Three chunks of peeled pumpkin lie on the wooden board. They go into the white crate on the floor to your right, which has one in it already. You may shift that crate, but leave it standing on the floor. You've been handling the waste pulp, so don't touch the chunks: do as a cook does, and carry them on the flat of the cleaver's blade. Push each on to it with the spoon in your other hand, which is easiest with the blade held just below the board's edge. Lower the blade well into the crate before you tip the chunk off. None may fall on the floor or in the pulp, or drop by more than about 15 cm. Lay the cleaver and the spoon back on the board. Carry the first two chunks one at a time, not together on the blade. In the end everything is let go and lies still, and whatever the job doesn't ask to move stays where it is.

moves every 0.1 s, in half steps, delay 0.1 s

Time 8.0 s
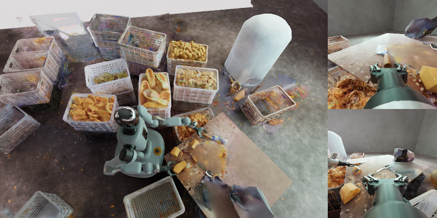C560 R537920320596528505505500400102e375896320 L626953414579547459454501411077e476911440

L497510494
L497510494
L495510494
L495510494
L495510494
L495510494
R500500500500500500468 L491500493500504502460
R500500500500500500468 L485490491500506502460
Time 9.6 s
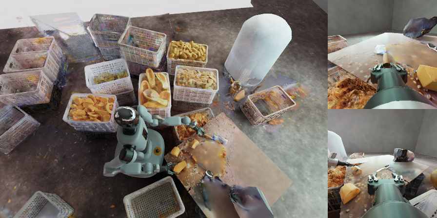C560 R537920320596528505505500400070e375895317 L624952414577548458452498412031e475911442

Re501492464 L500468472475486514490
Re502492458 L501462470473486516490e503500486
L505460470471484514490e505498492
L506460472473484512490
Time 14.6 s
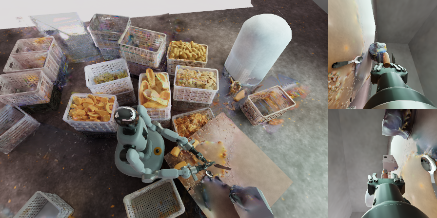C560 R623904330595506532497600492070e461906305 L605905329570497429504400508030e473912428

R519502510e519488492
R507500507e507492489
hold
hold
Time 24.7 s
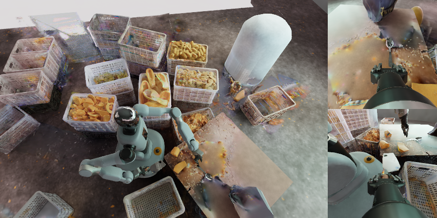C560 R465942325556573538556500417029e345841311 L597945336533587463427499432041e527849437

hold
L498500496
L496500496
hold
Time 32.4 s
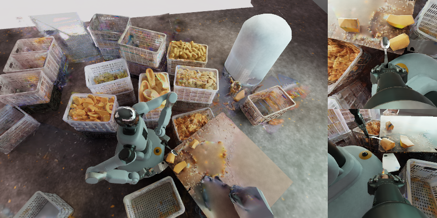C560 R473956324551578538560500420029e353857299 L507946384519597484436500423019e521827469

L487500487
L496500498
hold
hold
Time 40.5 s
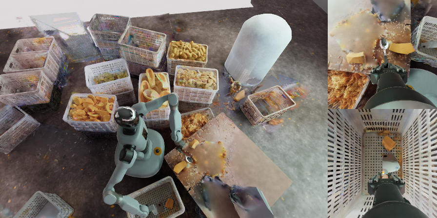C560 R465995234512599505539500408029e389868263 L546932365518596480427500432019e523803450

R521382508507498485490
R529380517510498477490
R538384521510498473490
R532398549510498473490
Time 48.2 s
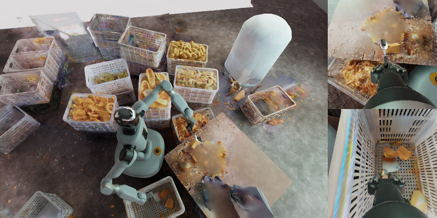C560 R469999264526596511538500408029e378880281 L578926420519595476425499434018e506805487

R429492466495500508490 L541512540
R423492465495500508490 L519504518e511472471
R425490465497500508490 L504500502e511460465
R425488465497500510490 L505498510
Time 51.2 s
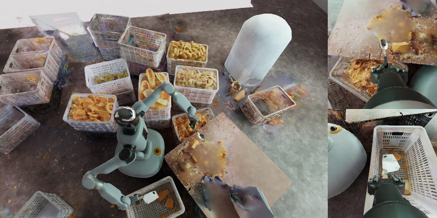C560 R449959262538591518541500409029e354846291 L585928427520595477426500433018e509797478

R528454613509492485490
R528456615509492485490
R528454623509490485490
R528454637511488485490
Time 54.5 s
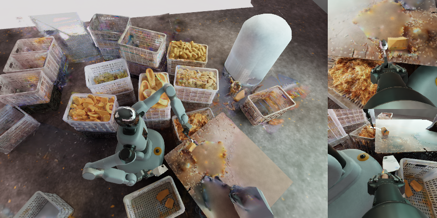C560 R471949318555576535553500415029e349852307 L567943412522595477427500432018e513803475

L449502458
L448502453
L450502456
L450502456
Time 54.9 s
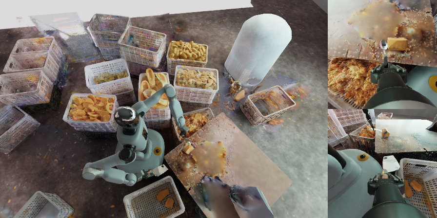C560 R471949318555576535553500415029e349852307 L559943405522595477427501432018e514802473

L448502455
L448502455
L448502455
L449502458e508516495
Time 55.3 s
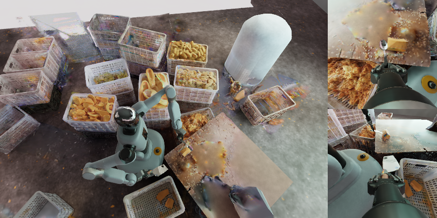C560 R471949318555576535553500415029e349852307 L551943397522595477427501432018e516803470

L466502471e504514500
L481500486
L494500497
L494500497
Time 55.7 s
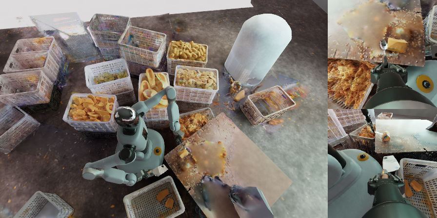C560 R471949318555576535553500415029e349852307 L547943393522595477426500433018e517804469

L494500497
L494500497
L496500498
L496500500
hold
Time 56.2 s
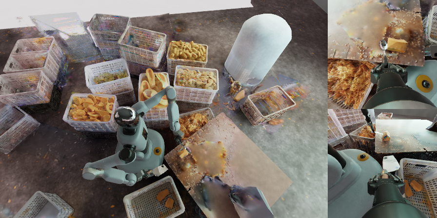C560 R471949318555576535553500415029e349852307 L546943393521595477426500433018e517804469

hold
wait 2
R513508489508498499490 L483502487
R528516478516498497490 L466502473
R535524467514498497490 L453502462
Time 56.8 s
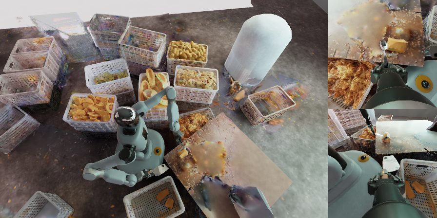C560 R473949318555574539554504416029e350854305 L545943391522595477427501432018e517805469

R534522473512498497490 L451500462
R527518488506498499490 L455500462
R520516500 L453500462e513520483
R510510505 L453500460e513522483
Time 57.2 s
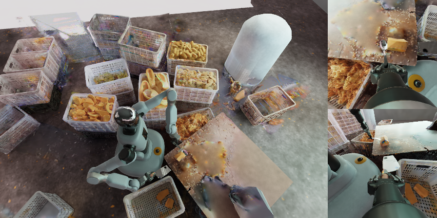C560 R479952315556570544555509417029e355862299 L536944385522595477426501432018e520806464

R502506500 L451500460
R498504498 L453500460
R498504498 L453502462
R498502498 L453502462
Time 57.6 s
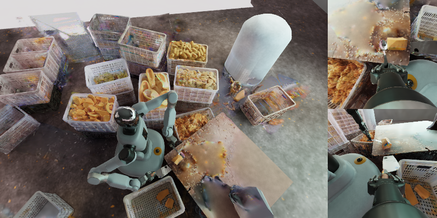C560 R480953315556570545555509417029e356863299 L527944377522595477427500432018e523810459

R498502498 L453502462
L453500462
L455500464e512532475
L472500478e507526491
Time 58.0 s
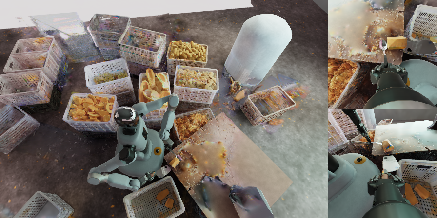C560 R480953315556570545555509417029e356863299 L519944371522595477426501432018e525813453

L487500489
hold
hold
hold
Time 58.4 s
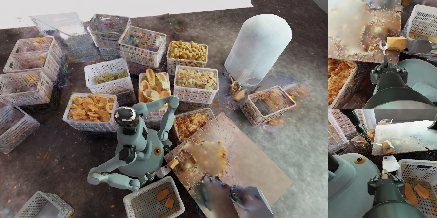C560 R480953315556570544555509417029e357864298 L516944369521595477426500433018e526816451

hold
R507500487502496500490 L487500485
R514502475502492500490 L474500470
R523500466498492498490 L465502459
R523498468500492498490 L467502461e510542475
R523498468500492500490 L469502461e508550481
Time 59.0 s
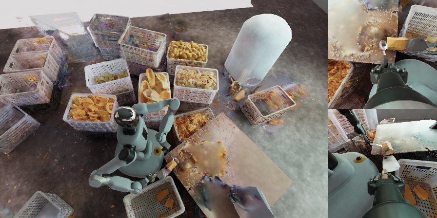C560 R482954311553570548559510420029e360865293 L511944363521595477426500433018e528819445

R523500466500492500490 L469500459
R516498481 L467500459
R511496493 L469500459e504550474
R506496503 L469502459e502560478
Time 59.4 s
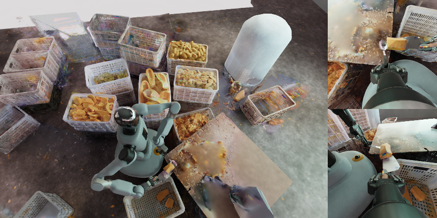C560 R484954306550571550562510422029e364867287 L505944356522595477426501433018e529826439

R506496503 L466502457498502500490
R504494504 L465502459
R504496504 L467502461e496556474
R502498502 L482500474e497550494
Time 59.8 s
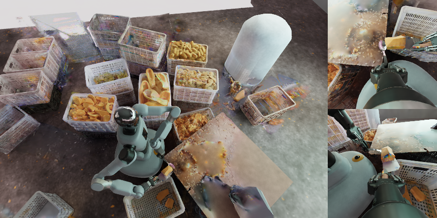C560 R485954306551570550562510422029e364867287 L499944348522595477425501434018e530835433

L491502487
hold
hold
hold
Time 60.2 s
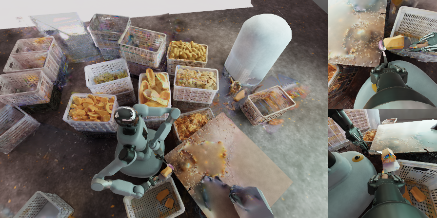C560 R485954306551570550562510422029e364867287 L497944346522595476425501434018e529840433

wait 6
R487480487507500491490 L515492517
R472460474514500481490 L529486535
R465464439512506483490 L542482550e495490584
R467472415509510487490 L545484556e490494591
R483486394504514494490 L551494542492498495490
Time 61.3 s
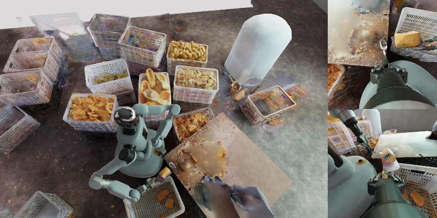C560 R481946300559558556564509424029e361865290 L503942353522595476425501434018e529838443

R492498385500516500490 L558502527487498491490
R500500382498516500490 L558518523487498487490
R502500384498516500490 L563522513483498485490
R502500382498516500490 L559528513483498487490
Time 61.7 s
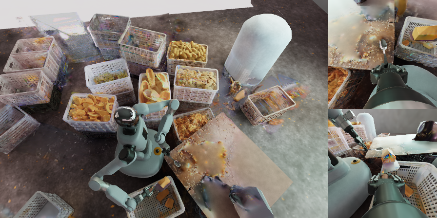C560 R479944280565556552557510418029e362865288 L516942356530589466425500434018e526839457

R504500384500516500490 L563528515483496485490e477530554
R504500382500516500490 L559528513483496485490e476534548
R502500382498516502490 L553534513485496487490
R498516385496516504490 L539536511489498491490
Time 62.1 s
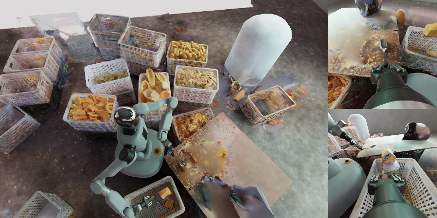C560 R480945259569556545549510413029e367866282 L529947356540579455425500433018e522844466

R493530389495514508490 L523538512493498493490
R483558412493512513490 L511534511
R480578428490508517490 L501532508
R472594457492504521490 L502516504
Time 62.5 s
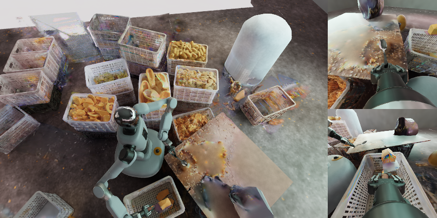C560 R478953240569562537541509409029e374868276 L533953357544575451426500433018e520848468

R473598470490504523490 L498506502e496512506
R472602479490502523490 L498504504e493510507
R471602483490502523490 L500504504
R475600484490502523490 L500502504
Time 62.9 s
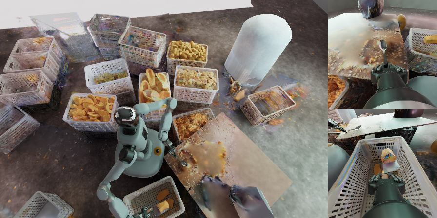C560 R472973235558575532539509408029e379870272 L533954357544575451426500433018e520850468

R477596484490502523490 L500502504
R485590487488502525490 L502502504
R495584492488500525490
R504574496488500525490
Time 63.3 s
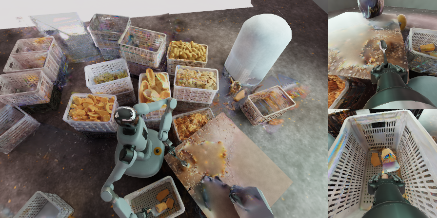C560 R467992233544586525537508407029e386874270 L533954357544575451426499433018e520850468

R506570495488502527490
R483532487488500527490
R462498477488500525490
R445476465488500523490
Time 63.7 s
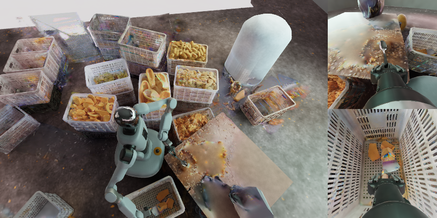C560 R465999232527595518535508407029e391877268 L533954357544575451426500433018e519850469

R436470468488500521490
R433466466488500521490
R435464466488500521490
R433466466490500523490
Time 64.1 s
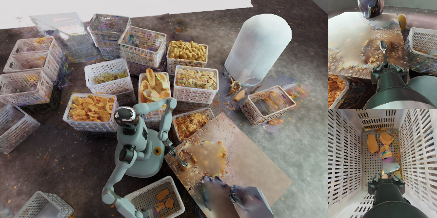C560 R454996227513598511534506406029e387868265 L533954357544575451426500433018e519850469

R434468468490500521490
R460480478493500513490
R481494488496500506490
R493500493
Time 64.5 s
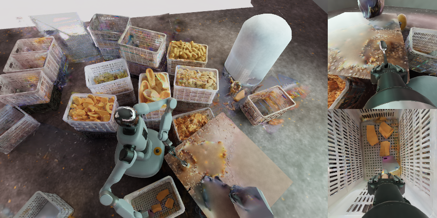C560 R446991223503600507533505406029e386862263 L533954357544575451426500433018e519850469

R491500491
R491500491
R491500491
R493500493
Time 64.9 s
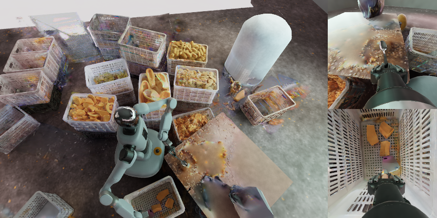C560 R445991223503600506534505406029e385862263 L533954357544575451426500433018e519850469

R494500496
R496500496
hold
hold
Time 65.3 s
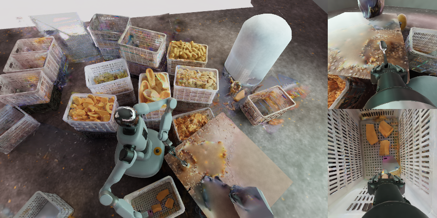C560 R445991222502600506533505406029e385862263 L533954357544575451426500433018e519850469

hold
hold
R502464500502500498490 L498500500498500500522
R504428502504502494490 L498500500498500500522
R510400501510502483490 L498500500500500500519
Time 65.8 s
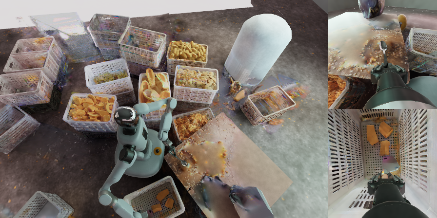C560 R445987222503600507533506406029e383860263 L533954358544575451426500432026e519850469

R510394503512502475490 L496500498500500500506
R506412503513502469490
R508432505515502465490 L498498498
R513440513517502465490 L489484507
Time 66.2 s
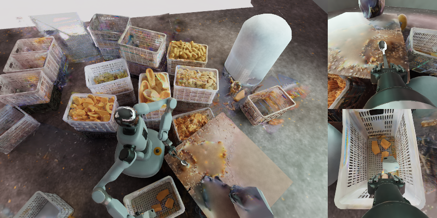C560 R448968224522596516534508406029e374853268 L533954358545575451426500432038e519850469

R521438518515502465490 L483472517
R541432540513502465490 L471450534
R555428559513502467490 L462434543
R570428578513500471490 L456430542
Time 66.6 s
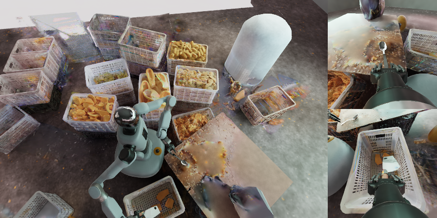C560 R454956230545586526535510407029e368856275 L529948362545575451427500432038e517846474

R573432581510498475490 L459434539e464474563
R577442585510498477490 L476462524e474490542
R583448585508498479490 L492484505
R591460586506496482490
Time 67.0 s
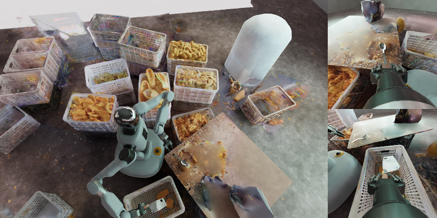C560 R468944245558575531536511407029e364859282 L523938369544575451426499432038e512842483

R599468587505492484490
R603480585505492486490
R605490581503490488490
R610498580501490490490
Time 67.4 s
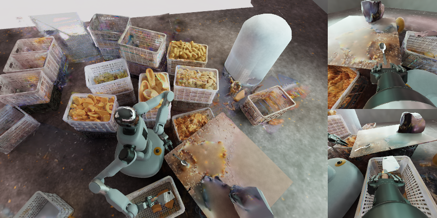C560 R487939260563569535540510409029e366864282 L523938369544575451426499432038e512842483

R612500578501490492490
R610500580501488494490
R610500578499488492490
R610500578499490492490
